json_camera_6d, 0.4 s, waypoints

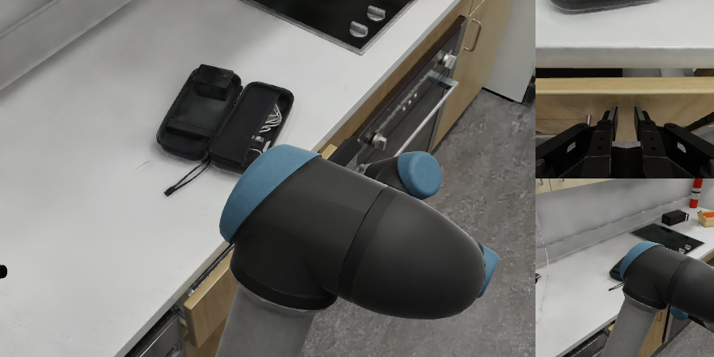R 86 39 1281, -53 16 83, 60 -62 50, 20. Camera 952, 0 -64 -77
{"arm": {"position": [0.086, 0.039, 1.281], "rotation": [-0.594, -0.769, -0.236, 0.602, -0.620, 0.504], "gripper": 0.020}}

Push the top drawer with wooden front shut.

{"arm": {"position": [0.073, 0.036, 1.289], "rotation": [-0.581, -0.775, -0.248, 0.602, -0.614, 0.511], "gripper": 0.020}}
